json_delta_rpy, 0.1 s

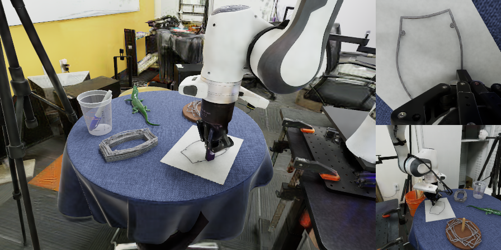R 428 96 15, 0 0 -100, -65 76 0, 2. Camera 413 556 378, 15 -84 -52, -98 -21 6

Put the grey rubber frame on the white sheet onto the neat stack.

{"arm": {"position": {"x": 1.9, "y": 0.6, "z": 15.6}, "grip": 0.00}}
